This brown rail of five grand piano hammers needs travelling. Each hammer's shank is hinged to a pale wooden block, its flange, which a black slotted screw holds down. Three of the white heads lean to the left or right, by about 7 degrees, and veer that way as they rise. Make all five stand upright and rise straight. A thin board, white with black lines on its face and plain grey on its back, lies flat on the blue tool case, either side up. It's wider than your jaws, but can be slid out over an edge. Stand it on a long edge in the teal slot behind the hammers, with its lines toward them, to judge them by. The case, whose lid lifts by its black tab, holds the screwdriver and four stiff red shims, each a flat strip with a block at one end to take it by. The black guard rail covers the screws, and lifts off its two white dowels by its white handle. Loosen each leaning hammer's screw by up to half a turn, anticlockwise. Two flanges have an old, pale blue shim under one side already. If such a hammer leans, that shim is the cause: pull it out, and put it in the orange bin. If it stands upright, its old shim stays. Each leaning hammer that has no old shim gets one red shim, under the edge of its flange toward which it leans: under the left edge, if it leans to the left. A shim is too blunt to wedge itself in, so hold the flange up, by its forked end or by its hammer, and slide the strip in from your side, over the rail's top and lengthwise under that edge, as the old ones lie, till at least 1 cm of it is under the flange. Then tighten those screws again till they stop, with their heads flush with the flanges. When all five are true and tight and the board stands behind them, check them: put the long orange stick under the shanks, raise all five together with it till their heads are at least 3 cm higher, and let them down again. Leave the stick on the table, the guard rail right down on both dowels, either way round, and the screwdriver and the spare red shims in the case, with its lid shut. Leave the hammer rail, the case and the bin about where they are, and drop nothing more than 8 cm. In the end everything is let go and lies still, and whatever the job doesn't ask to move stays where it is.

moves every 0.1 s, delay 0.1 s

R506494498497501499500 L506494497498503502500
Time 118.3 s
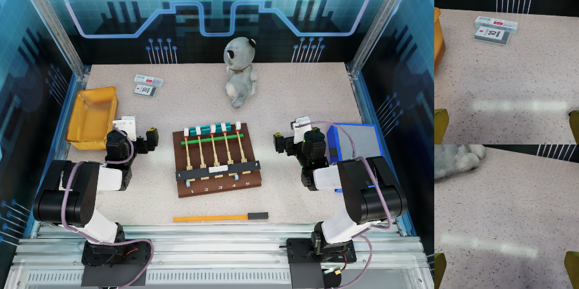C560 R564720394490542590598490516093 L432717393507539592600491496093

R511488497495502498500 L511488495495506504500
R520475495491504497500 L518479492493509506500
R526463497490505496500 L523469494494512508500
R529461495487505495500 L526468493493514509500
R530470489482504495500 L526476490490514510500
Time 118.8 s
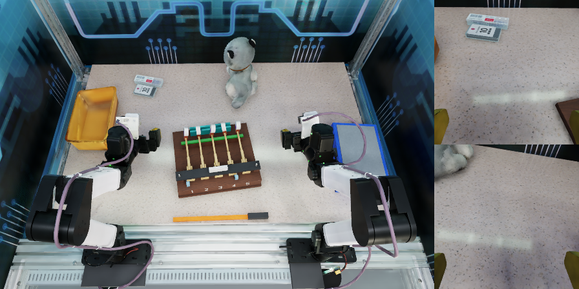C560 R571711393496548588599489510093 L436712391510545588599495491093

R530480483477503496500 L525481486488515511500
R529482480476502497500 L525481485488515511500
R528480478477501498500 L525480484488516511500
R527478477477501499500 L525479484489516510500
R526478478478501500500 L524479484490516510500
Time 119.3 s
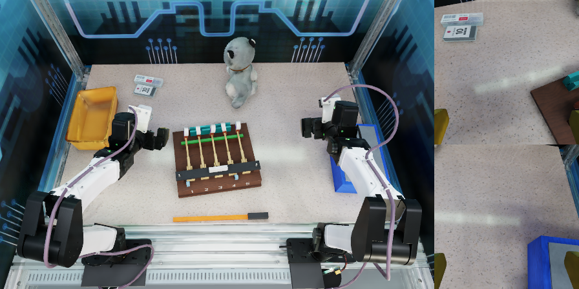C560 R585699391507565576599486503093 L445705388518558579597504475093

R526479478478501501500 L524479483490517510500
R527485478476501503500 L525478482490517510500
R524491477476500504500 L524479483491516509500
R525491477477500505500 L524483482490517509500
R525490476477500507500 L524487481489518510500
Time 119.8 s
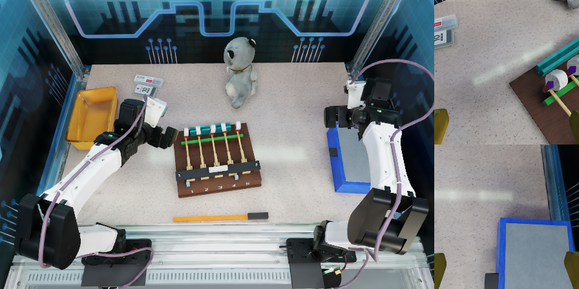C560 R600688387512579560599486498093 L454697385524569569590510458093

R523491478479500507500 L522491482489517510500
R524491477479500509500 L524491482489518510500
R524493475478500511500 L524491480489518510500
R520494477480500511500 L521492482490516509500
R514497477482499511500 L523492480489518509500
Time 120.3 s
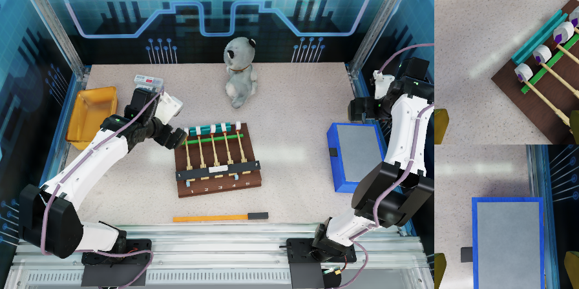C560 R615682384511591541599491493093 L463693381527579555579514441093

R507498477483499511500 L525492479488520511500
R501499482487498509500 L530492477487523512500
R496501486491498508500 L531493475486524512500
R490503487494497506500 L529496472485525512500
R491501491496497505500 L527498471485525513500
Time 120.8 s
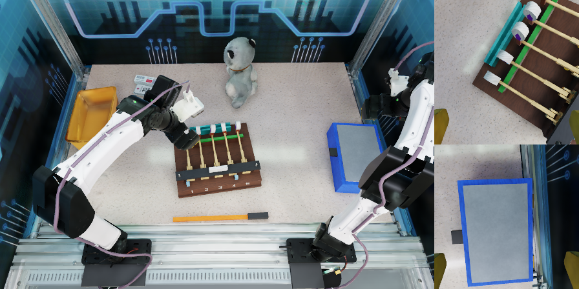C560 R621680380506596528600496491093 L475689377528588539561515422093

R493500494497497504500 L526500470485525513500
R493500495498497504500 L524501470485524512500
R495500497498498504500 L514502475487518510500
R497501498499499503500 L510503476488516509500
L508503477489515508500
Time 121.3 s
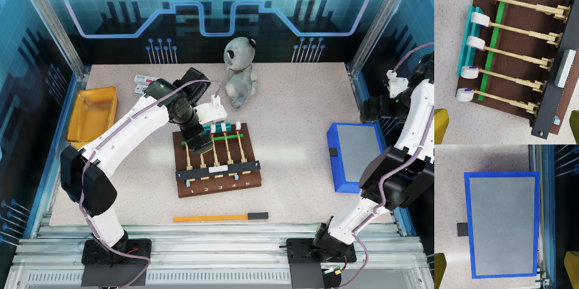C560 R619680378502597526600499494093 L487689371524595520538510408093

L511501479490515507500
L510502480491513506500
L506501483492510505500
L504501483492509504500
L505500485492509504500
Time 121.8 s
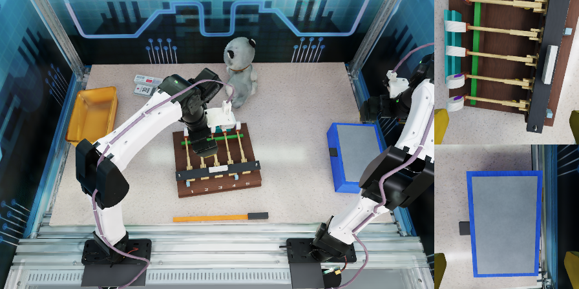C560 R619680378501597526600501494093 L491690368519597512526507404093

L506500484492509504500
L507501484492510504500
L504501484492508504500
L502500485493507503500
L499500487494505502500
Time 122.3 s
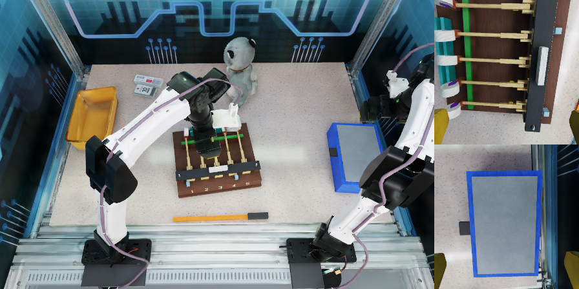C560 R619680378501597526600501494093 L494690367517598507519504402093

L499499488495504502500
L499499488495504501500
L499499489495503501500
L499500490496503501500
L499500493497502501500
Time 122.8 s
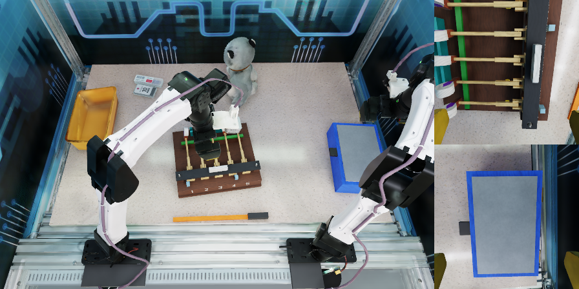C560 R619680378501597526600501494093 L494690365516599504516502401093

L500501496
hold
hold
hold
hold
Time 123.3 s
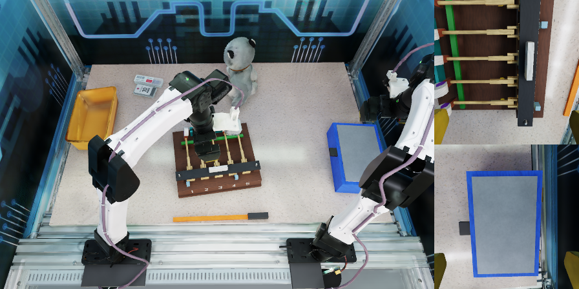C560 R619680378501597526600501494093 L494690364516599502515499401093

hold
R502509498498500501500 L502508498500499502460
R503518496496500502500 L504515495500499504460
R505531493493499503500 L508529490499499507468
R507540494493498503500 L509541488499498510488
R510543496493498503500 L509548490500496512494
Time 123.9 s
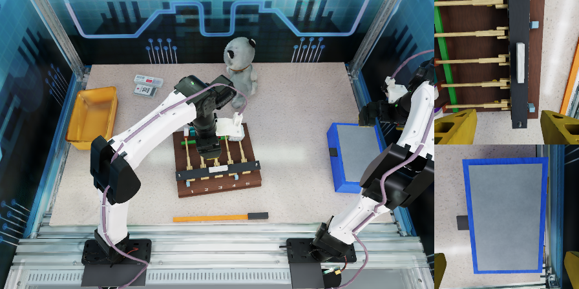C560 R619687375497598519600504493093 L496693360512599499512497401046

R510530500497498501500 L506536498502495509500
R511529502497497500500 L504530502504494507500
R510531500497497501500 L502527504504494505500
R510537498495497502500 L502529502504495506500
R509531498496497501500 L501525502503496505500
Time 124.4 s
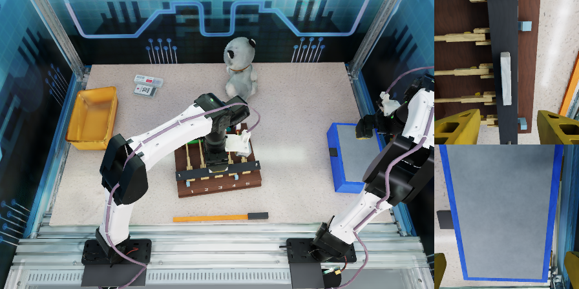C560 R622701373492599510599509492093 L499705355504600497512496401043

R508527500498497500500 L501527504503496505500
R507522501499497499500 L498527505504496504500
R507520501 L497527505504496503500
R506520502 L497525505503496503500
R506517502 L499520507504496502500
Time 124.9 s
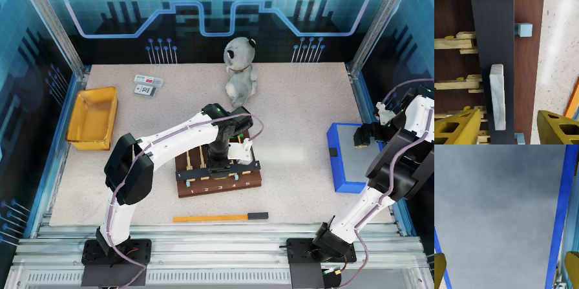C560 R624711372489599505599512493093 L500714354500600496513496401043

R505515502501498498500 L499518507504497502500
R505512502501498498500 L497517506503497502500
R504511502 L496514505503497502500
R504511502 L496511505503497502500
R504510501 L495509504503497502500
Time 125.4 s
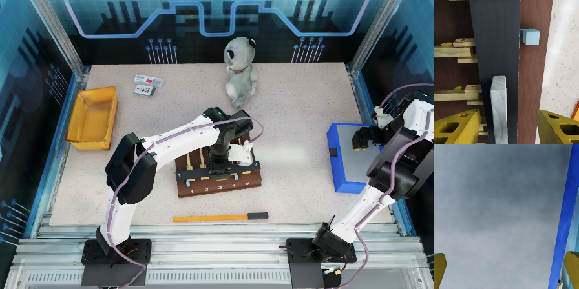C560 R624716372489599505599511493093 L501717355501600497513497401043

R503510501 L495508504503497503500
R503510501 L495507504502497503500
R502508501 L495507504502497503500
R502506501 L495506503502498502500
R502504500 L496505502
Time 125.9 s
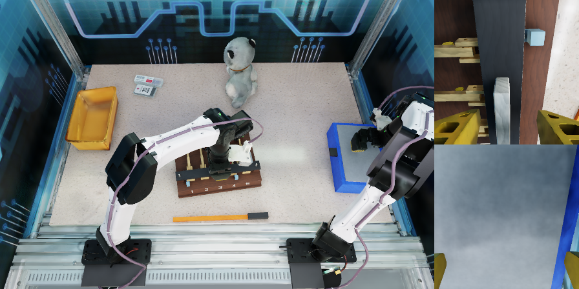C560 R625718372489599506599511493093 L501718355500600498514498401043

R502503500 L498503502
R502503500 L500499502
R501503500
R501503500
R501502499
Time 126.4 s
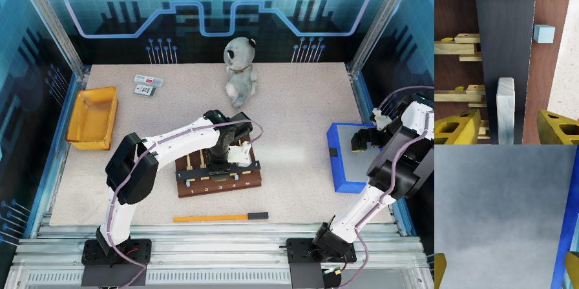C560 R625719372490599506599511494093 L500719356499600499516500401043

hold
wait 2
R499501500
R497501500
R493501500
R490501500
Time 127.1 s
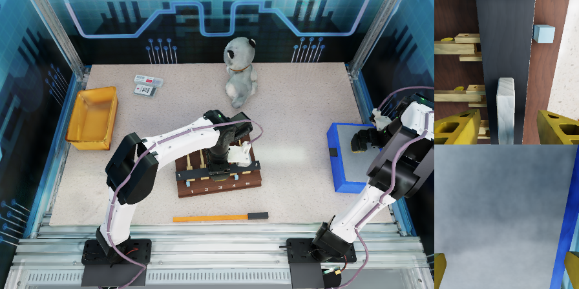C560 R625719372490599506599510495093 L500719356499600499516500401043

R486500500
R482499500
R478498501
R474496501500502503500
R470495501501502505500
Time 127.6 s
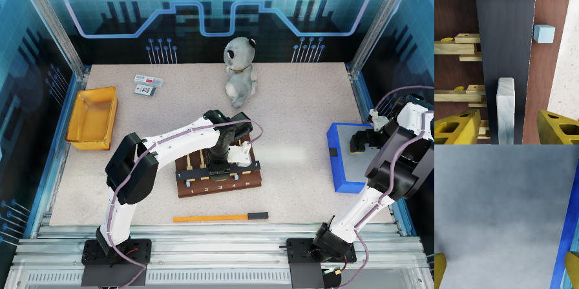C560 R625720372496600505600505496093 L500719356499600499516500401043

R468494501501503506500
R468493500501503507500
R468491501501503507500
R468491500501503507500
R467490500502503507500
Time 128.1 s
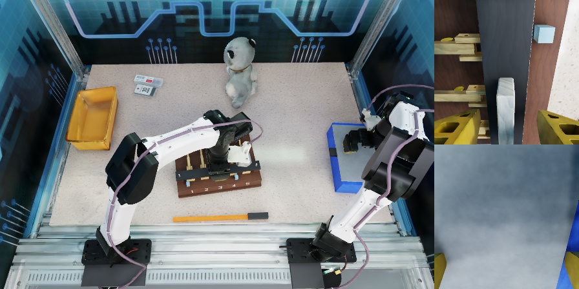C560 R619720373496600504600504497093 L500719356499600499516500401043

R472492499502503507500
R473492499502503506500
R475492499502504506500
R474494500502503506500
R474494500502503506500
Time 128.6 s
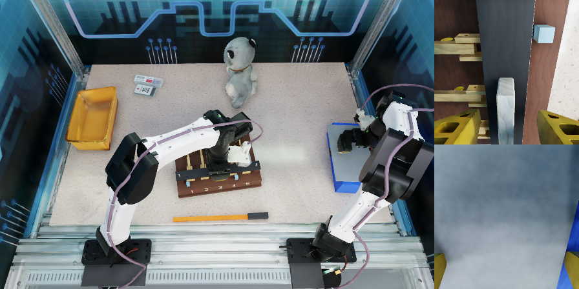C560 R615720373496600504600504497093 L500719356499600499516500401043

R474494500502503506500
R474493500502503507500
R477493500502503507500
R480493500502503507500
R481493500502503507500
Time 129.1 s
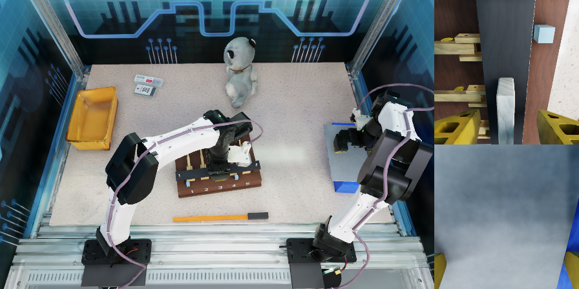C560 R612720373496600504600504496093 L500719356499600499516500401043

R481493499502502507500
R500500500500500500500
R500500500
R503500500
R503500500
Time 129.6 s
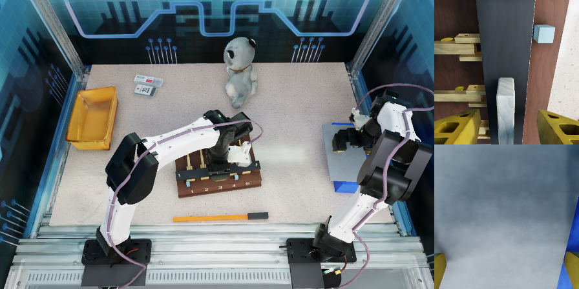C560 R611720373495600504600505496093 L500719356499600499516500401043

R503500500
R503500500
R503500500
R502500500
R502500500
R502500500
R502500500
R502500500
R502500500
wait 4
R502492501501501502500 L500500501500500500460
R503485501501502504500 L499501502500500500460
R498477502503500502467 L500501502500500500480
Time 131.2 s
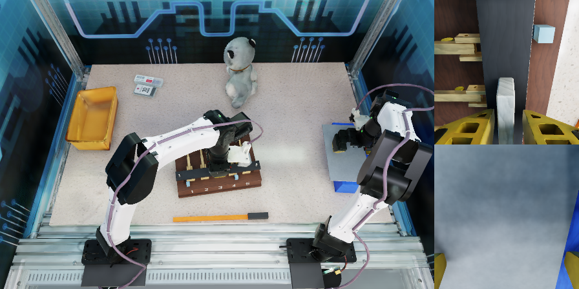C560 R611719373496600504600504496093 L500719356499600500516500401015

R491473504506499499467 L500501500499500500491
R478474504509495493483 L501501499499500500491
R468471506513493487500 L501501499499500500491
R462470507516492482500
R467473511519494480500
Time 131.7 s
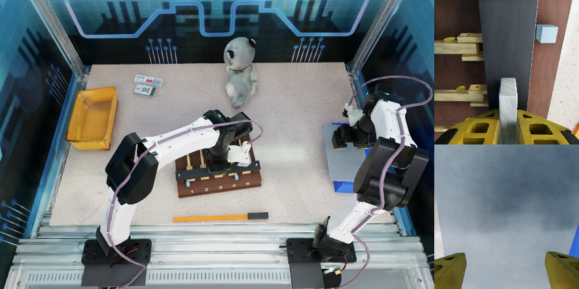C560 R603713373501600508600499505061 L500719356498600500516500401010

R473476515522497480500 L501496500
R475476517525499481500 L501492500
R475474519528500483500 L501485500
R474471521531501485500 L501480500
R473470522533501488500 L501475500
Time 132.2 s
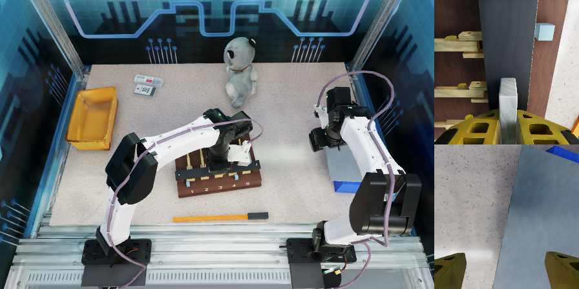C560 R586707374519594529596475517061 L499717356498600500516500401010

R472469523534502491500 L501472500
R477470522533503494500 L496472498500498500491
R481470522531504496500 L490474496500495500491
R492473519524505498500 L476482490500489500491
R499476516519506500500 L465485487501482499491
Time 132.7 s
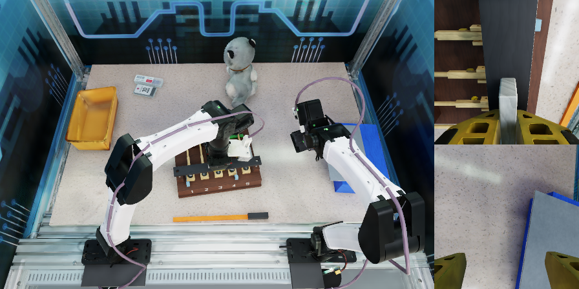C560 R573702377526580554591461515061 L499709355498600499517500401010

R505480513515506501500 L465490487501482500491
R504483510513505502500 L466495490502479499491
R503484508511504502500 L467499493502477499491
R502484507511504502500 L471503495502480499491
R502486507509503502500 L471501499503478498491
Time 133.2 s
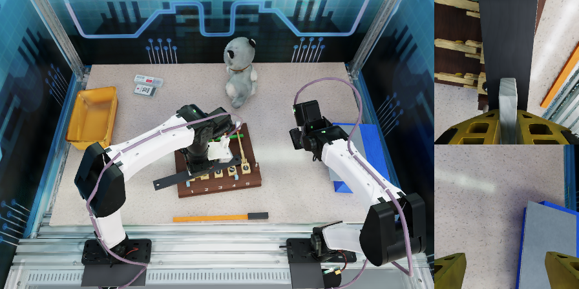C560 R574700380528575560591459509061 L483706348496600497538499407010

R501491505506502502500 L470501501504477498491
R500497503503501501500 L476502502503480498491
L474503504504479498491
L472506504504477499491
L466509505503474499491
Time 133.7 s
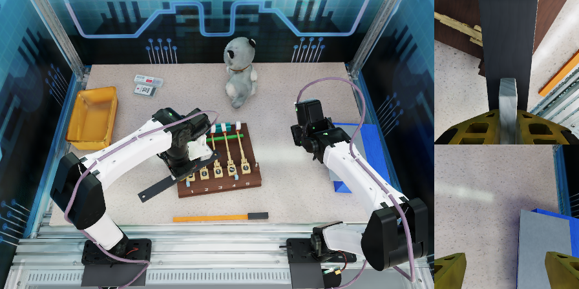C560 R574697381529571564592460504061 L470706345496600497559500419010

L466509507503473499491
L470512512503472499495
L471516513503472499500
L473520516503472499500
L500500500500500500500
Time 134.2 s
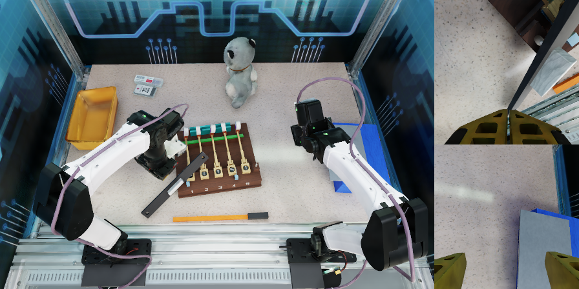C560 R574697381529571564592460504061 L455710346496600495583501444000

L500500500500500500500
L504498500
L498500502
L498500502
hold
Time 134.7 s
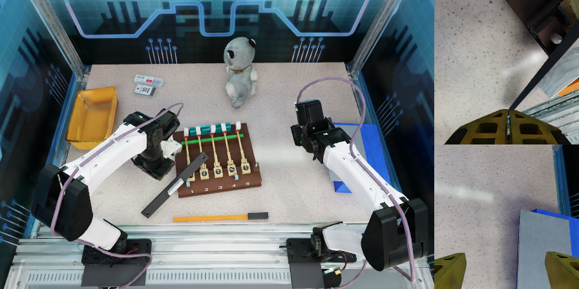C560 R574697381529571564592460504061 L454711346496600495585501447000

hold
L501500499503500503532
L504499498505501507532
L507498495510502512521
L509498493513502516500
L508498493517500518500
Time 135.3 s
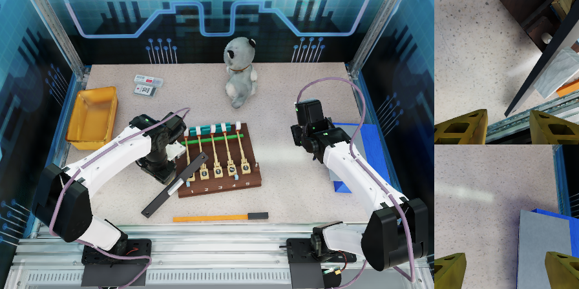C560 R574697381529571564592460504061 L457711344490600499582507444031

L505498494520499518500
L502500495522498517500
L501502496524498515500
L501503498526498512500
L504502500528500509500
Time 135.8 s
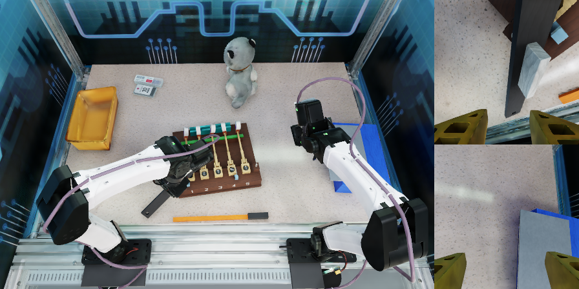C560 R574697381529571564592460504061 L462711339473594520574534442031

L507503503530501505500
L510502505530501501500
L508500508525500499500
L509499509523500497500
L509499509521500496500
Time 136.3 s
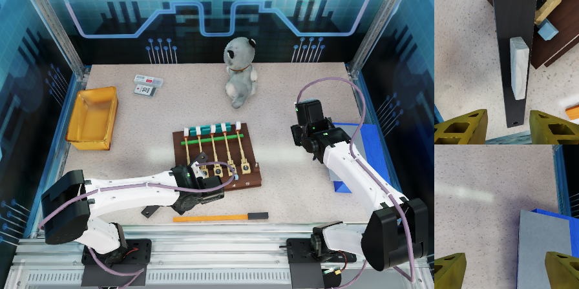C560 R574697381529571564592460504061 L464713335467583545567554449031

L509501506520502496500
L508501505519502496500
L509501505519502496500
L510500505519502496500
L508499506516502496500
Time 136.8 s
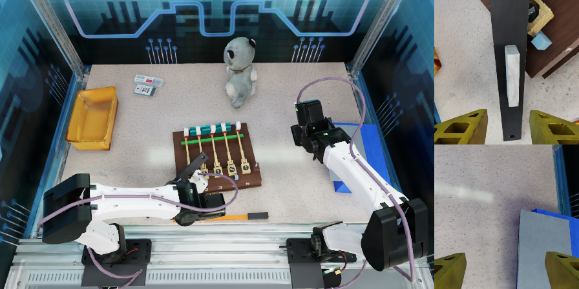C560 R574697381529571564592460504061 L466714335471575559566560455031

L506499507512500497500
L504500507509500498500
L503499507508500499500
L503500506507500500500
L502500505507500500500
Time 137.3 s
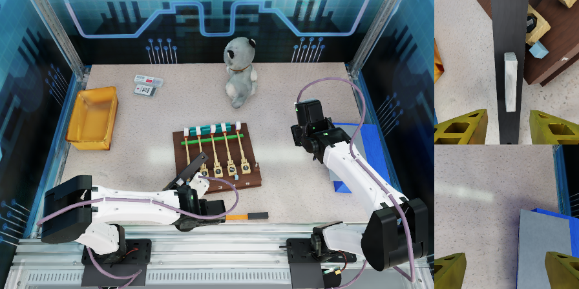C560 R574697381529571564592460504061 L467714335474572565567562459031

L502501504505500500500
L501502503503500501500
L501501502
hold
hold
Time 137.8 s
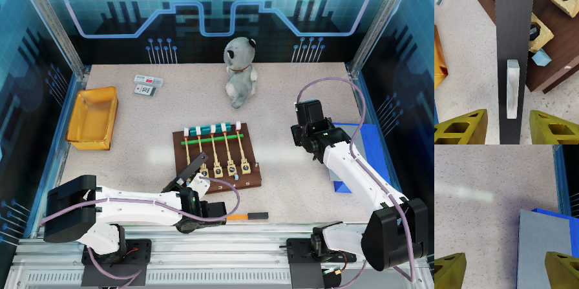C560 R574697381529571564592460504061 L468714336474568568567564462031

hold
hold
L499504503501500500500
L497508506
L496512510502499501500
L496513511
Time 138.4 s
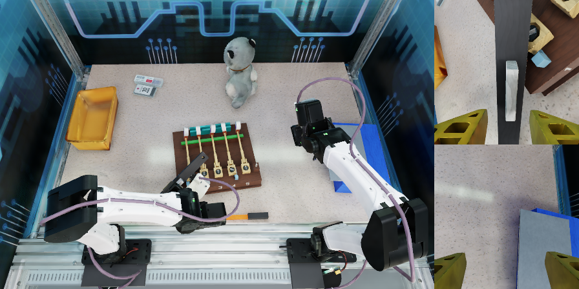C560 R574697381529571564592460504061 L468715337474568569568564463031

L498509510
L499508509
L499506509501501501500
L497507509
L498505508
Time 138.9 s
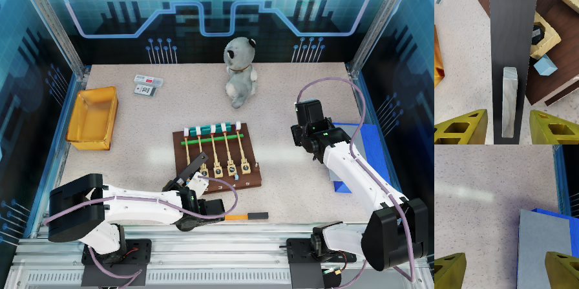C560 R574697381529571564592460504061 L467719340473566570568564465031

L498505508
L498505508
L497506507
L498504505
L499503504
